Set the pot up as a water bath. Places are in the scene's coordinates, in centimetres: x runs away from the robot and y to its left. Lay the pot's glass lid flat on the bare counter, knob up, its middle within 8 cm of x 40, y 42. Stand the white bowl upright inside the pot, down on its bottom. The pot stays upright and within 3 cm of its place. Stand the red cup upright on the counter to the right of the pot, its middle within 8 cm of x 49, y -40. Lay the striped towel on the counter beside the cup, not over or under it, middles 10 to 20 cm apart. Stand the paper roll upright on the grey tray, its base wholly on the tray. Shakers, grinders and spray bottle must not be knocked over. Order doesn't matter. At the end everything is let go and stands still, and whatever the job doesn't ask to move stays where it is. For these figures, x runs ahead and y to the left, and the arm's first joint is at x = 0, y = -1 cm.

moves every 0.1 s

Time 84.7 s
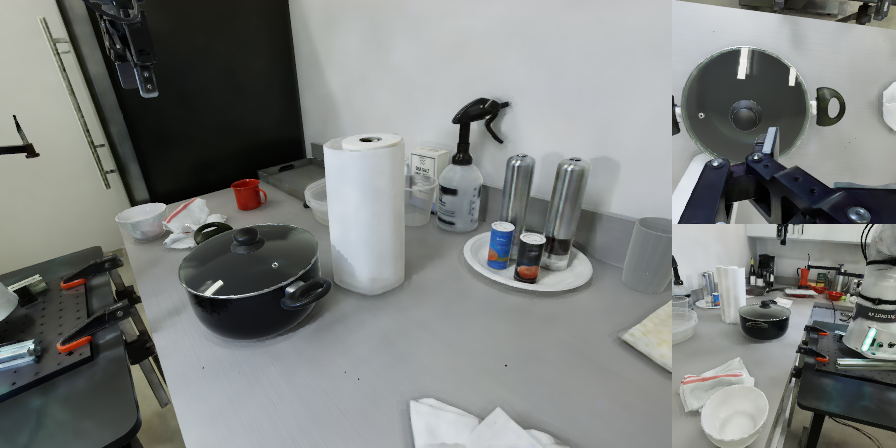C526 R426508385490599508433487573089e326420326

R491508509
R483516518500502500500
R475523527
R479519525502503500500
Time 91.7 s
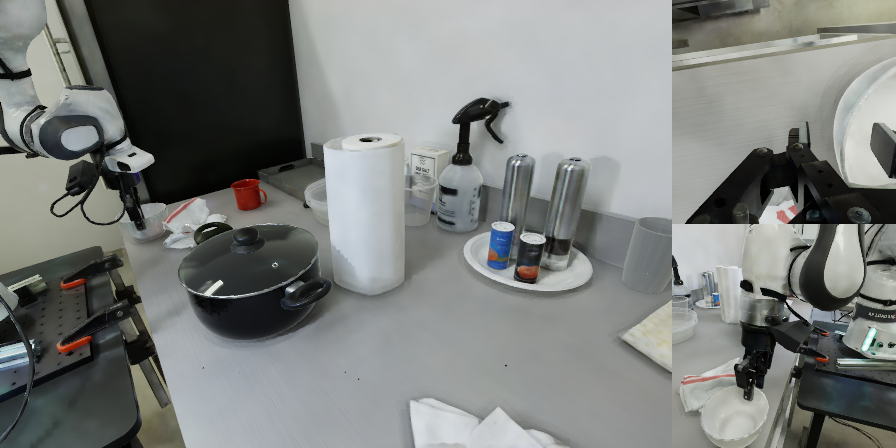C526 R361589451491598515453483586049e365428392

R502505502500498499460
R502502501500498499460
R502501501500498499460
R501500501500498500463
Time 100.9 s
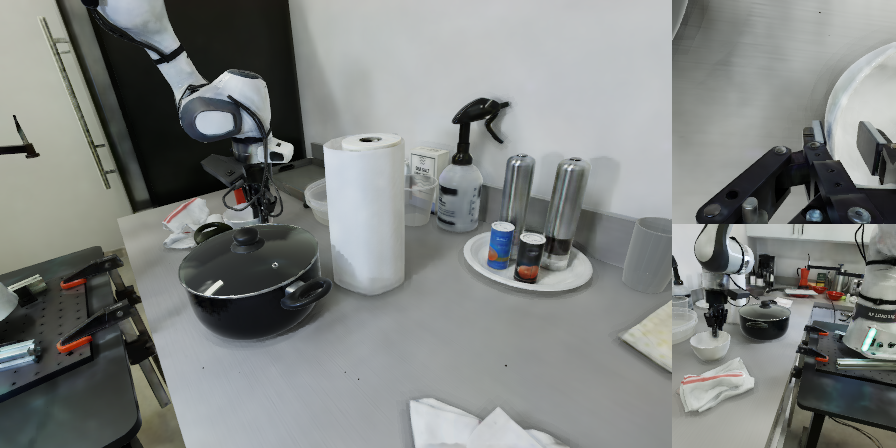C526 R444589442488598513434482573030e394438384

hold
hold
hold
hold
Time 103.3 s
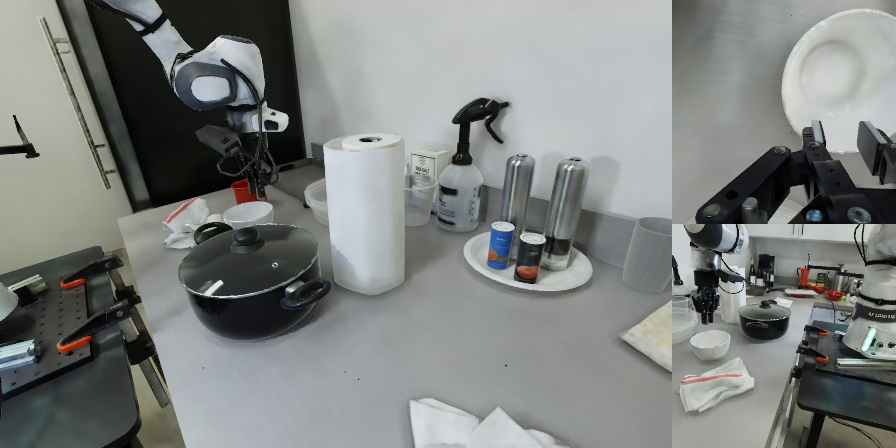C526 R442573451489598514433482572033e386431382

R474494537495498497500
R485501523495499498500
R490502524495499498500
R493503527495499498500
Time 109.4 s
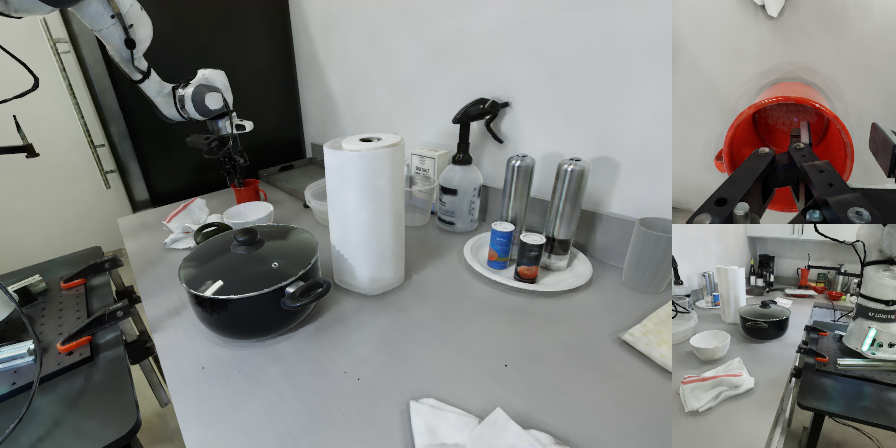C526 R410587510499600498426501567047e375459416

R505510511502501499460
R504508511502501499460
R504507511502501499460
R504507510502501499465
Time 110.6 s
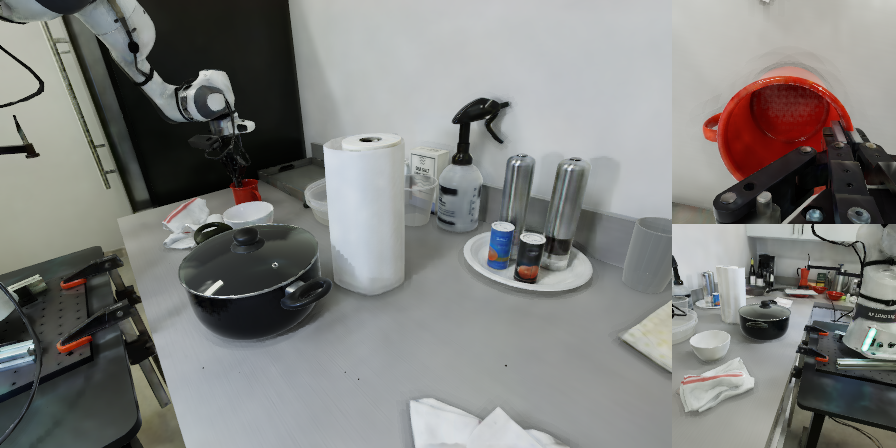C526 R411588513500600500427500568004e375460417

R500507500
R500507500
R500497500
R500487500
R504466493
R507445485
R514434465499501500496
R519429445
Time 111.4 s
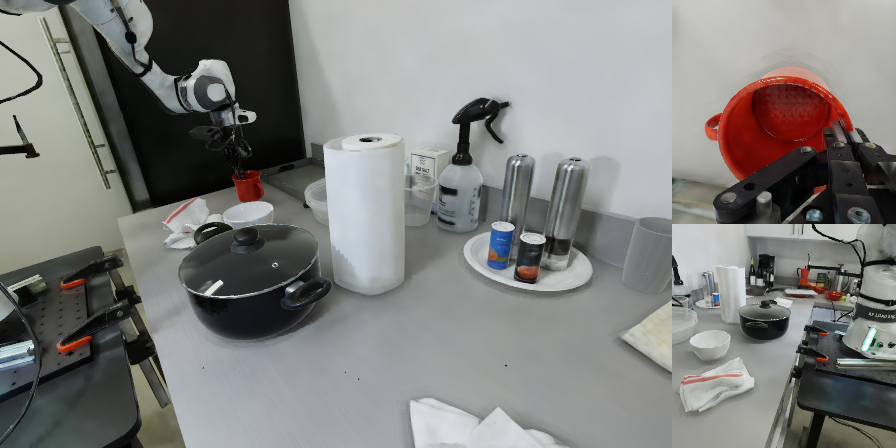C526 R415579513501600502428499569004e375456415

R513444445497501501496
R504461454497499501496
R494476466497498502496
R489485475497498501496
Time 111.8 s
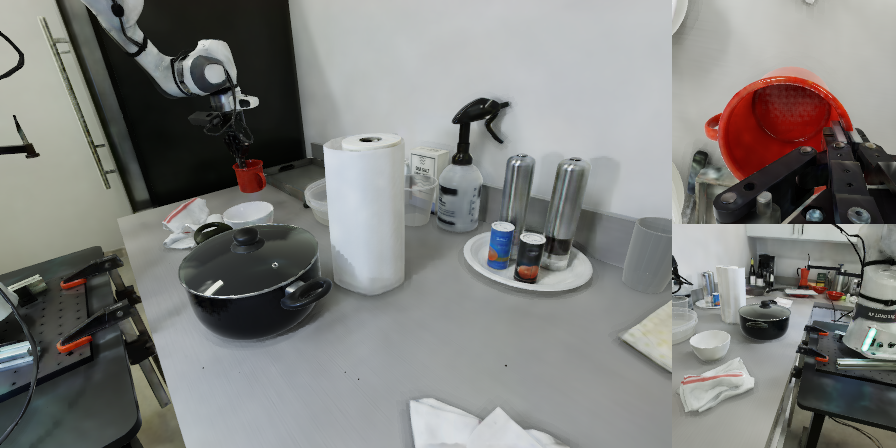C526 R420570505501600502429499571004e376447408

R490488480498498501496
R491487483498498501496
R493486486
R494487489
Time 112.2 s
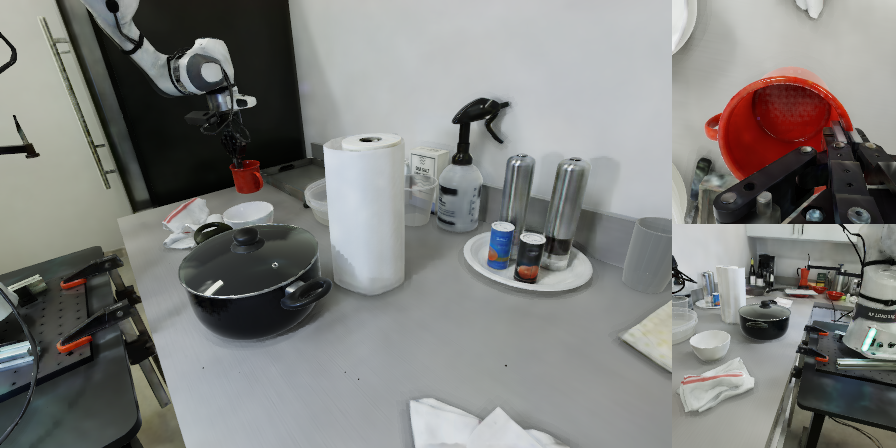C526 R418569502500600500428500570004e375445407

R496491492
R498495495
hold
R501503501
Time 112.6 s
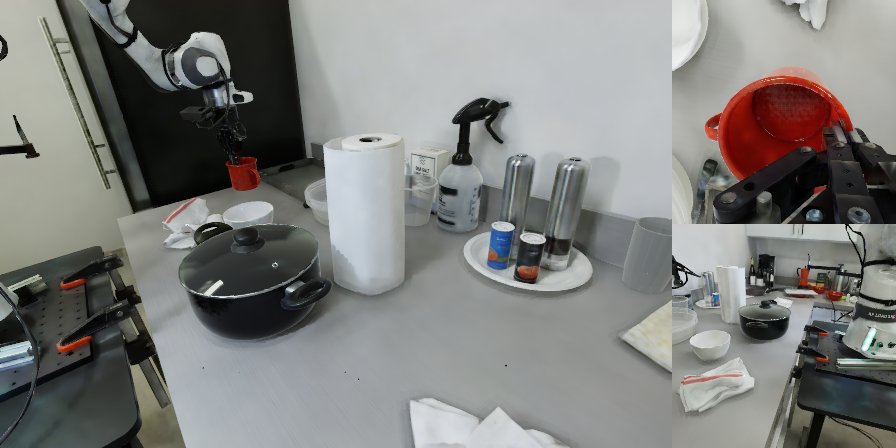C526 R417566500500600500428500569004e374442405

R501504503
R501503504
R501503504
R501503504
R501503504
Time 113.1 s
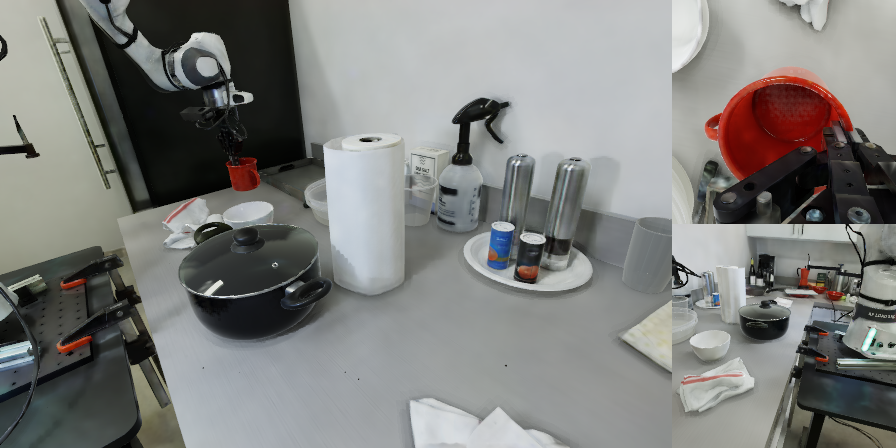C526 R417567499500600500428500569004e374442405

R501503504
R501502504
R502501504
R502500504
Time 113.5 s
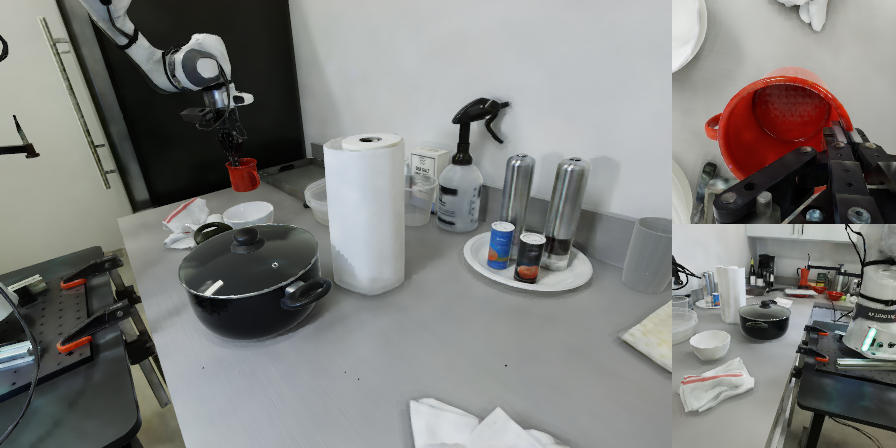C526 R417567500500600499428500569004e374443405

R502500504
R501500502
hold
hold
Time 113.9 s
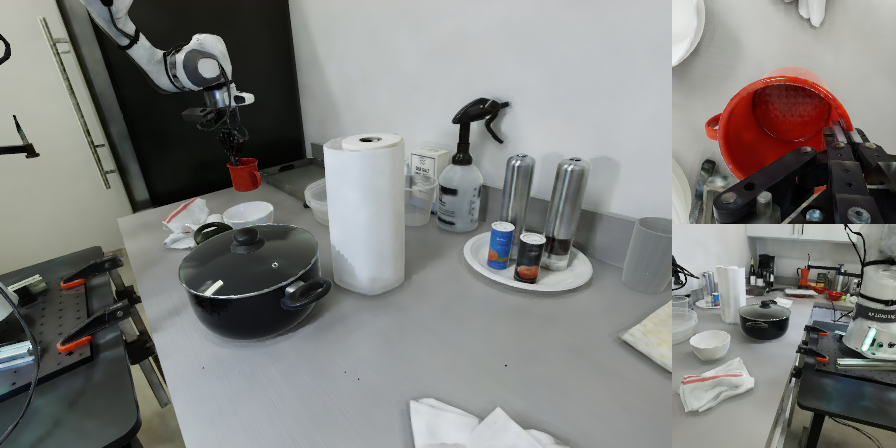C526 R417567500500600500428500569004e374443405

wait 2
R509488481
R518476463500502500496
R521470451
R519468444
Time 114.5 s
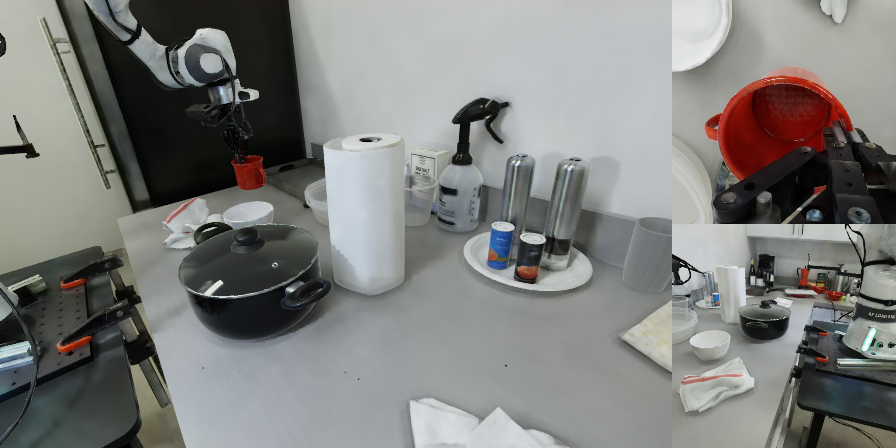C526 R424564495501600500429501570004e375440402

R514469441500502501496
R505477453
R502481453
R503484452500502501496
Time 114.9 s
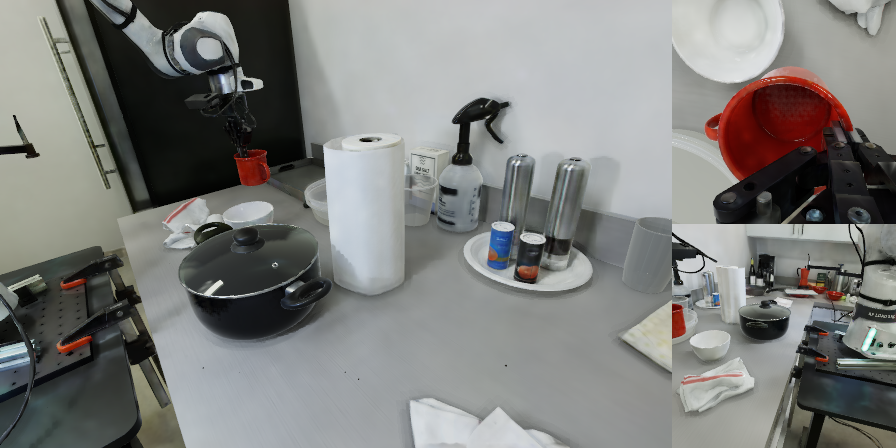C526 R429558483501600499430501572004e375433395

R506485447
R505487456
R506486455502501501496
R506486454502502501496
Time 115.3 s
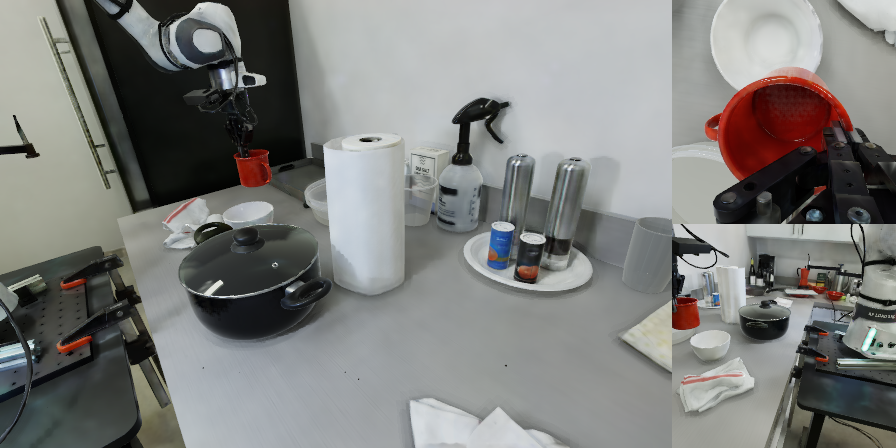C526 R434555472500600498431501573004e374429389

R507485450
R505487458
R505487457502502499496
R505487456502502499496
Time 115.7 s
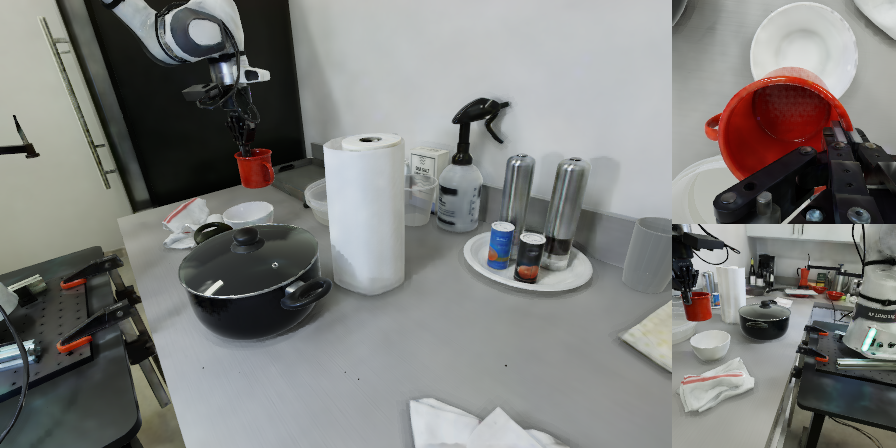C526 R438552461499600498433501574004e374426382

R506486451502502499496
R504488459
R505487458502501499496
R506487456502501499496
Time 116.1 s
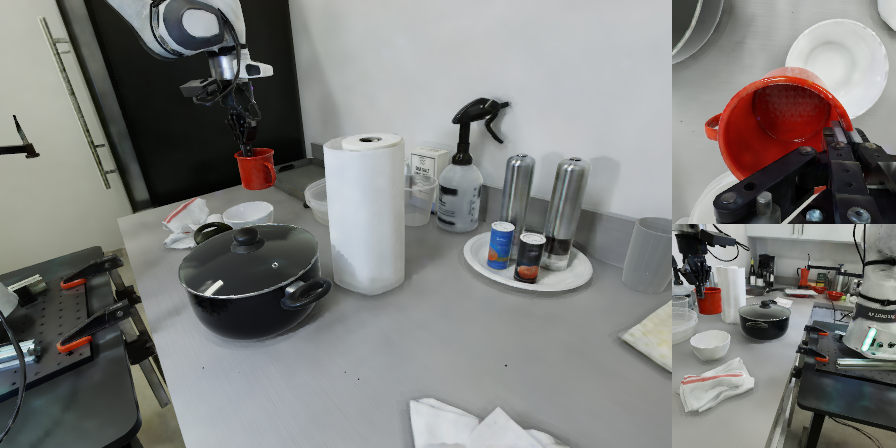C526 R442549450499600498435501576004e373423376

R507486452502502499496
R504488459
R504488458
R505487456502501498496
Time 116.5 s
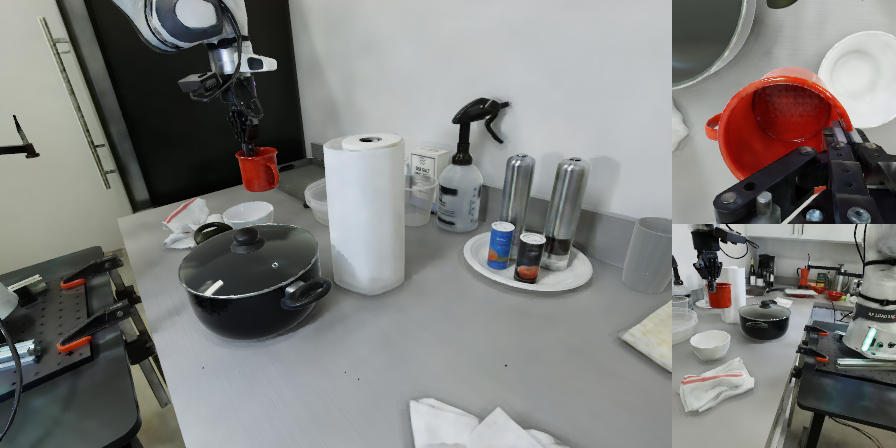C526 R446547439498600499437500577004e372420371

R507487452
R504489460
R505489458501501498496
R505489456
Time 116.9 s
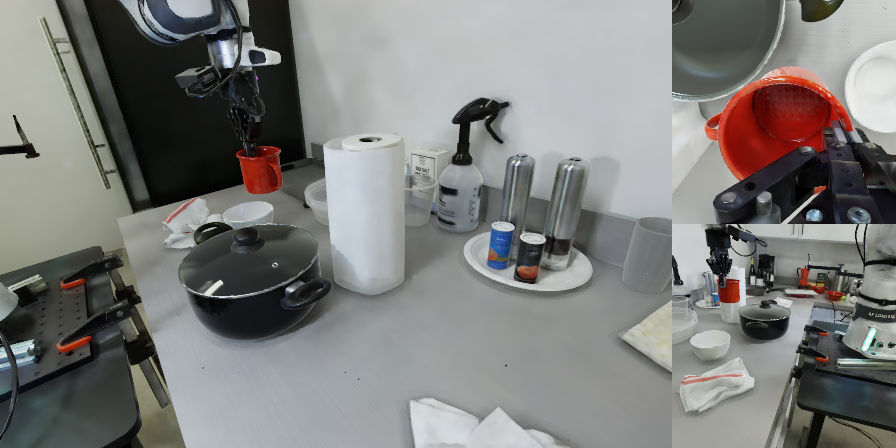C526 R451544429498600500438499579004e370418365

R508489451500501498496
R505490458
R505490457499501498496
R505490455
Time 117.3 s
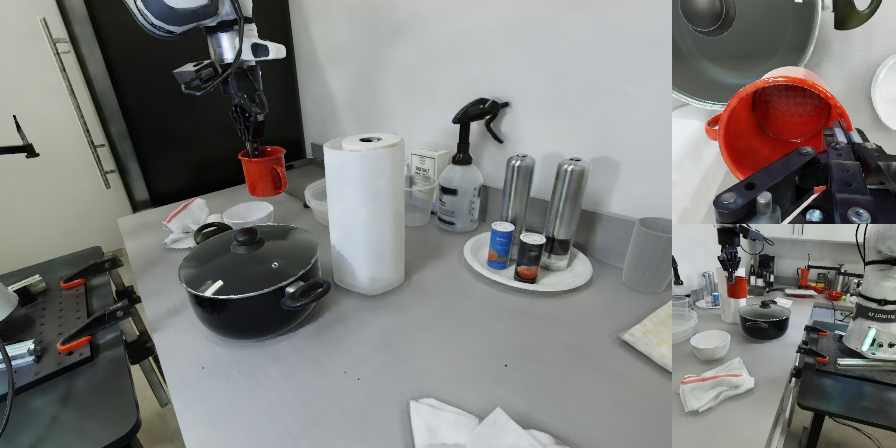C526 R455542418499600501440498580004e369417361

R507490450499501499496
R504492457
R505492456
R505493455498500499496
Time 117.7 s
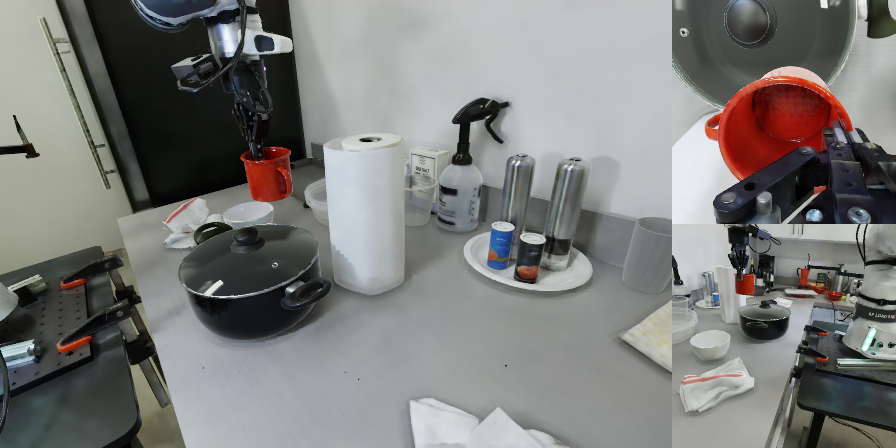C526 R460540407498600502442498581004e369417357

R507494451
R504495459
R506496458498500498496
R508497457
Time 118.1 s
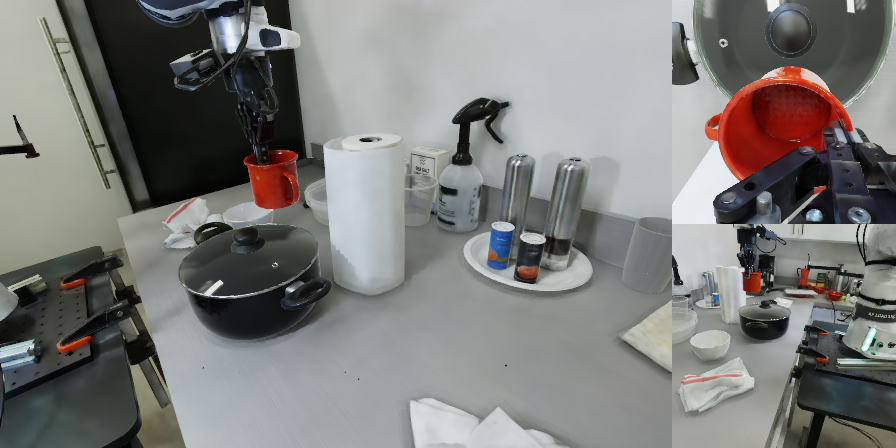C526 R464540396499600501443498582004e369416355

R510498452498501499496
R507498460
R511500461
R515502462498500499496
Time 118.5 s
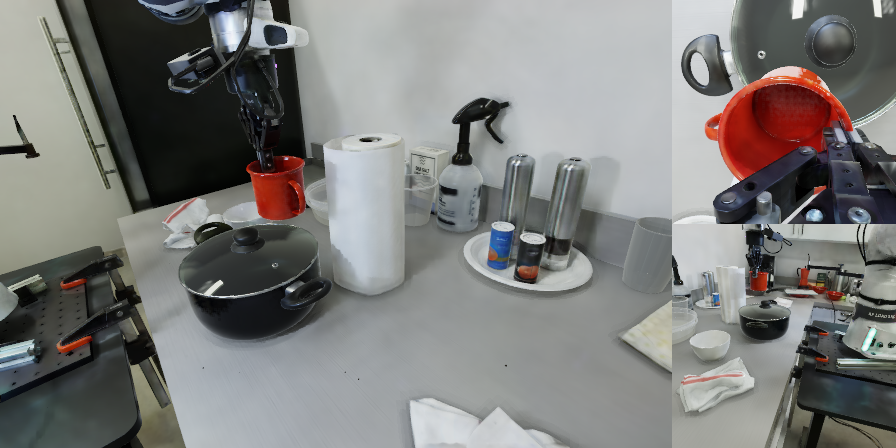C526 R468540385499600501445498583004e370417353

R521504460499501499496
R519504468
R524508469
R527512471499501499496
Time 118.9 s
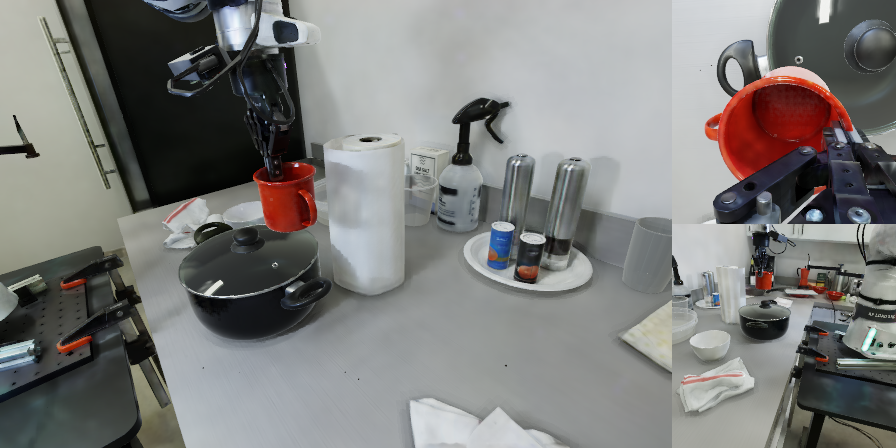C526 R474540375499600501446499584004e372417353

R532514469
R528513474
R531515474499501499496
R534517474499502499496
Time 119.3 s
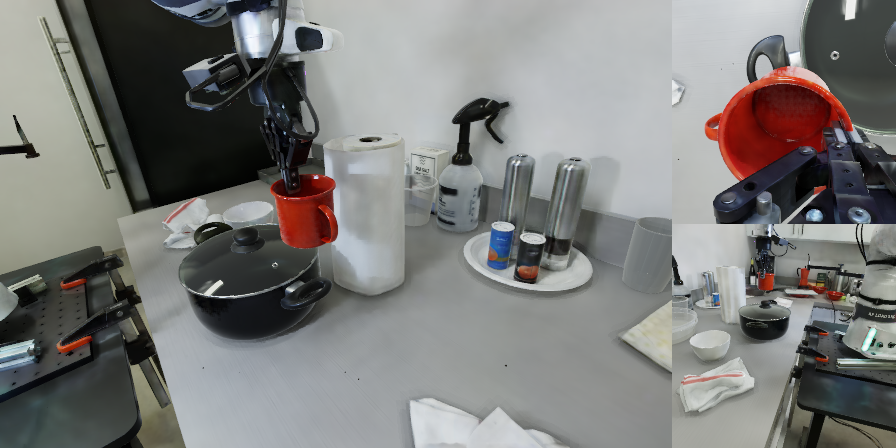C526 R481543367499600501447499585004e379420356

R538519472
R531516477
R533519476499502499496
R534521476
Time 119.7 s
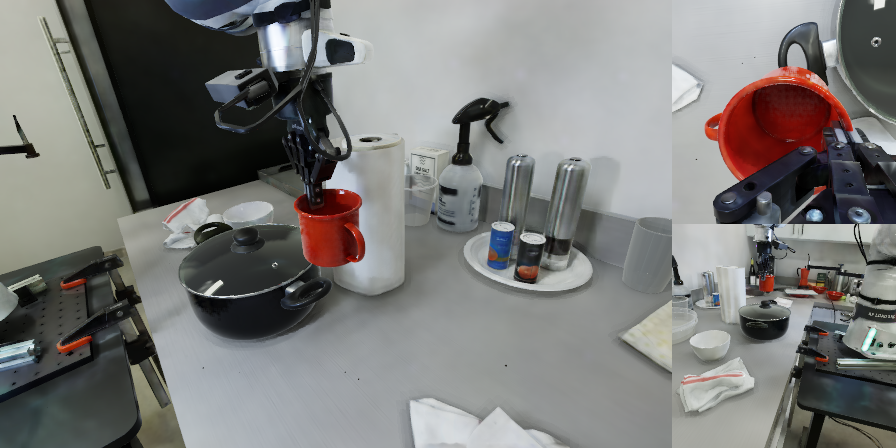C526 R490548360499600501448499586004e387424359

R538523474499502499496
R531520478
R531527482
R530532486
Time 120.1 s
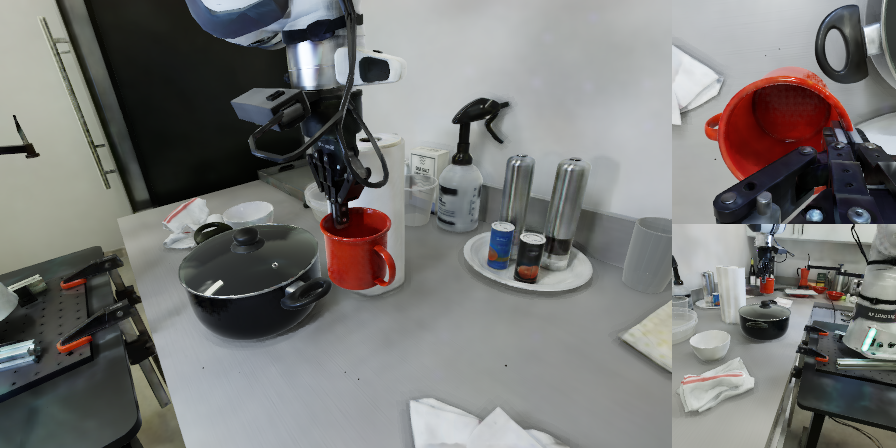C526 R498553354499600500450500586004e395429361

R532538487500501499496
R526532490
R521537492
R515542495
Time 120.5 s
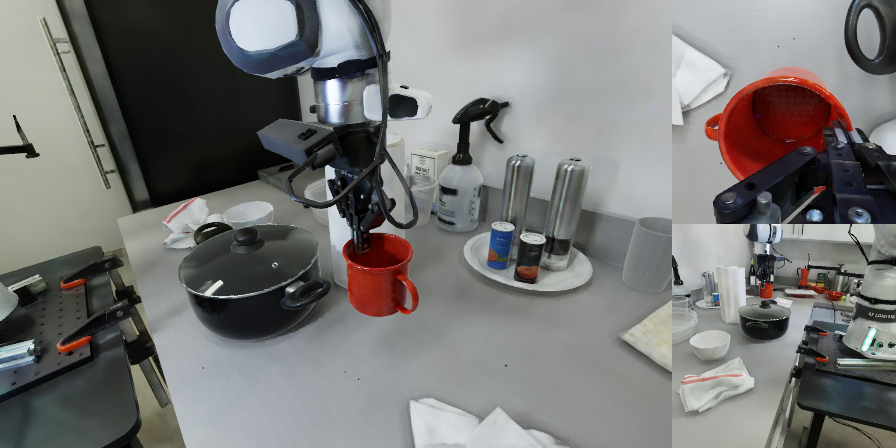C526 R504562352499600499450500587004e403436363

R513547497
R510539497
R508539497
R507535497
